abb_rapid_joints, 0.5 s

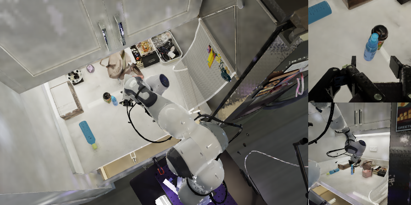R joints 17 5 -18 -134 71 144 68, 583 72 133, 40 54 -74, 79 -61 -1, 60. Camera 92 186 1379, 28 -19 -94, -56 -83 0
MoveAbsJ [17.3,4.6,-18.3,-133.7,70.7,143.9,67.7], vmax, fine, tool0;
g_MoveTo 59.9;

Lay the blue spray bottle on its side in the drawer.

MoveAbsJ [18.3,18.2,-14.0,-125.2,82.7,147.2,60.7], vmax, fine, tool0;
g_MoveTo 59.7;
